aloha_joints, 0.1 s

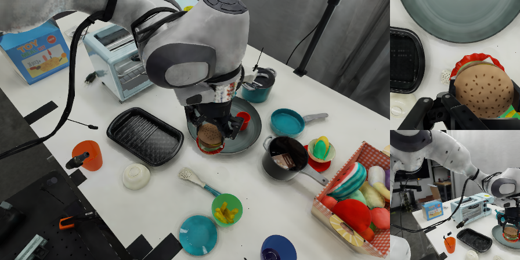R joints 50 29 -60 -115 31 126 135, 588 -64 161, -2 0 -100, 33 -95 -1, 64. Camera 305 -293 688, 41 42 -81, 71 -70 0
[0.865, 0.507, -1.051, -2.001, 0.548, 2.201, 2.348, 0.73]

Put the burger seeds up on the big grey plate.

[0.775, 0.599, -0.968, -1.836, 0.587, 2.149, 2.316, 0.28]
